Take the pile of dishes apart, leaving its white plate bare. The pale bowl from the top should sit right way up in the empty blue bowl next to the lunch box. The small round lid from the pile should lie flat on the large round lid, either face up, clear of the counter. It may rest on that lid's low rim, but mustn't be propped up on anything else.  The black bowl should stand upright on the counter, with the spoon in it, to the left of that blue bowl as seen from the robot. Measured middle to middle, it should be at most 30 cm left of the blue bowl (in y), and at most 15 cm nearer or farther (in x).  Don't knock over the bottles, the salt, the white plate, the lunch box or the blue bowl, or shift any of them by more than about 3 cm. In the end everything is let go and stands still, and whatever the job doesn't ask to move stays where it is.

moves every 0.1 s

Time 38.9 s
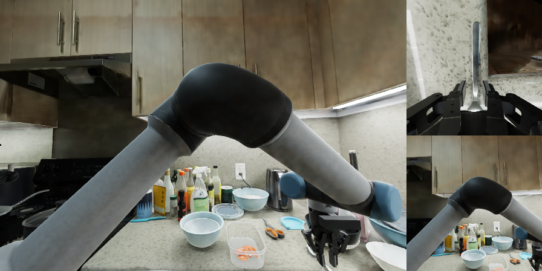C496 R597596374500600499400500510026

R499507500
R499505500
R499504500
R498503500
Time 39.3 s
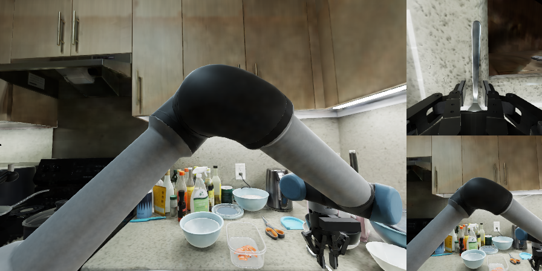C496 R597597374500600499400500510026

R498502500
hold
R499500500500501500474
R500500501500501500474
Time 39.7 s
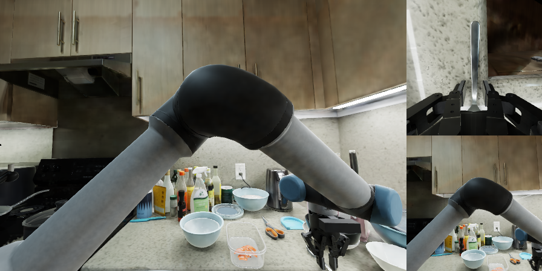C496 R597597373500600499401500510025

R500499501501501500474
hold
R500499501500500500489
R500499500500500500491
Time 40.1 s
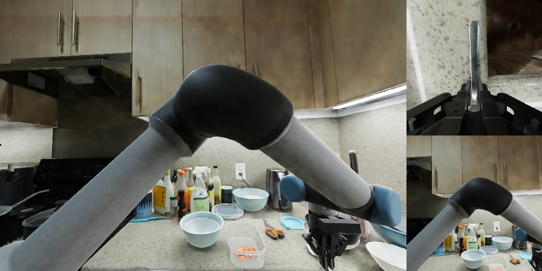C496 R597597374500600500401500511009

R500499500500500500491
R500499500500500500491
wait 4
R500490500
R500481500
R500464500
R501448500
R508436505498497497491
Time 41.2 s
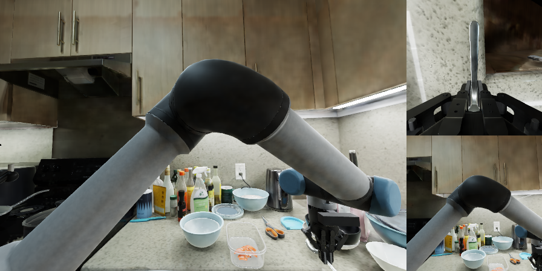C496 R596591373500600499401500511009

R514428509495495495491
R525430516491491492491
R533434523487487489491
R538440526485485488491
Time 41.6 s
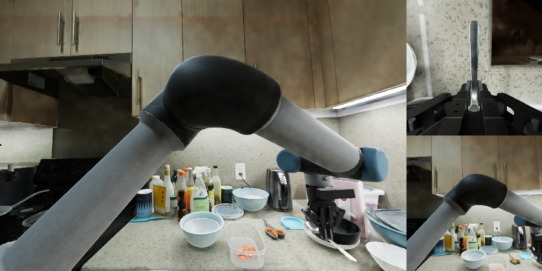C496 R601575376505600493400506504009

R540447528484484487491
R536456526485486489491
R531464523487487490491
R522476516491491493491
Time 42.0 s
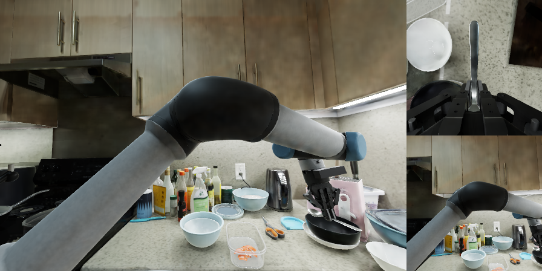C496 R610564383516597482402515491009

R514485511494494495491
R508492506497497497491
R504497504
R502499502
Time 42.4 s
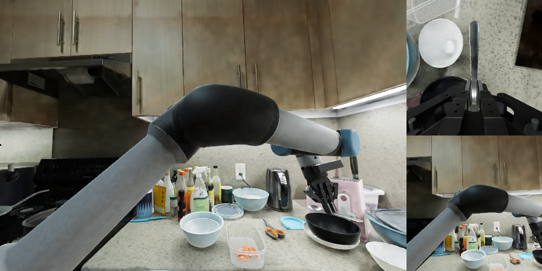C496 R612561384520596480402518487009

hold
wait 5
R503504503498498499491
R507508505497496498491
R509510507496496497491
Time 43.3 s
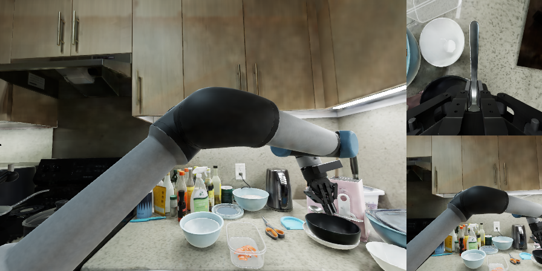C496 R613562385521595479403518485009

R511513508495495496491
R513514509494494495491
R514515510494494495491
R514516511493493495491
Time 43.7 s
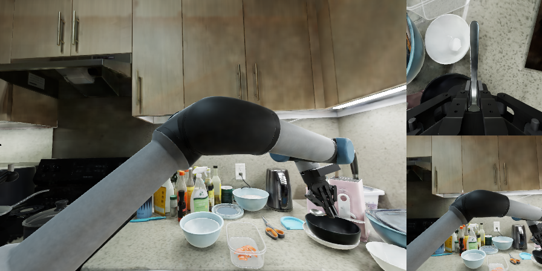C496 R616565387525594476404521481009

R513514510494494495491
R513515510494494495491
R514515510494494495491
R514515510493494495491
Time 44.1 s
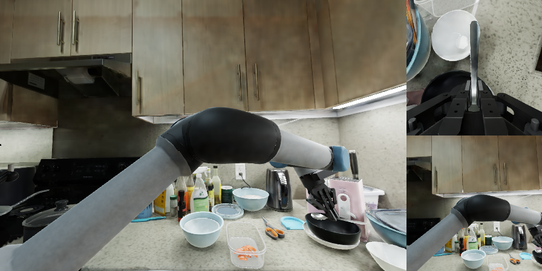C496 R619569390531591472406524474009

R515516511493493494491
R514515510493494495491
R514515510494494495491
R513516510495495496491
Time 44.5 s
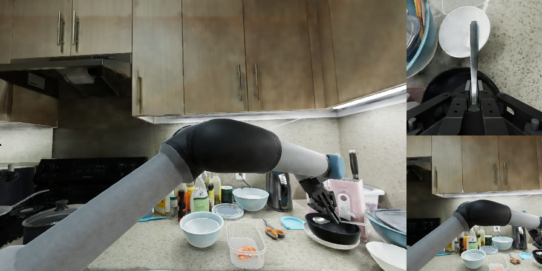C496 R622573392536588469409526467009

R513517510495495496491
R514517511495495496491
R513517510495496496491
R513517510497497497491
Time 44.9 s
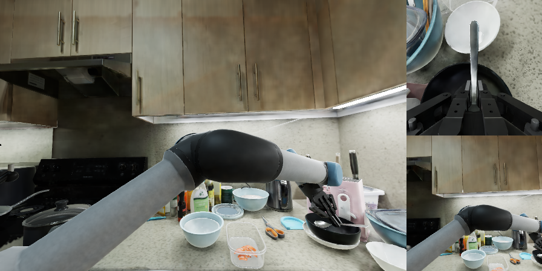C496 R626577395540585467411527463009

R512518510498498498491
R512518509
R511517509
R509515507
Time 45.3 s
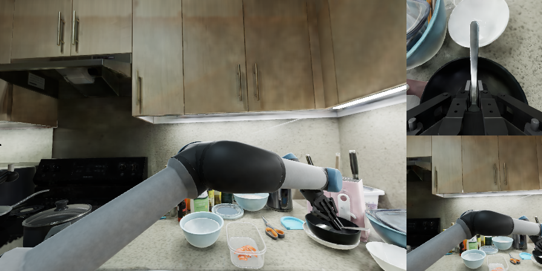C496 R628581397542584466412528461009

R507512506
R505509504
R504507503
R503505502
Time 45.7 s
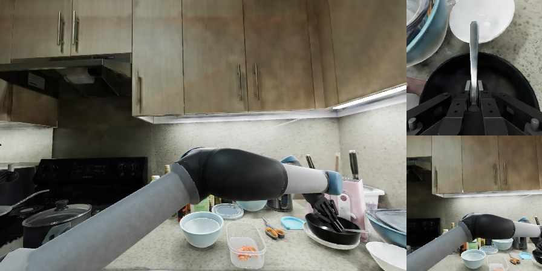C496 R630584398542584466412528461009

R502503501
R501502500499500500515
R500501500499500500515
R500501500499500500515
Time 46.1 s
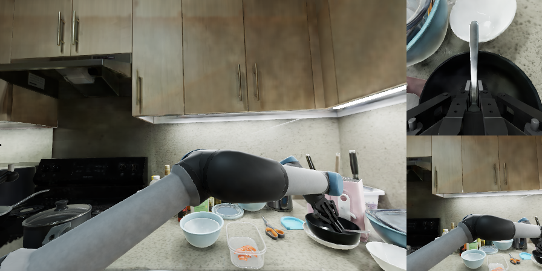C496 R630584398542584466412528461013

R500500500500500500515
R500500500500500500506
hold
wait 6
R498496501502497501500
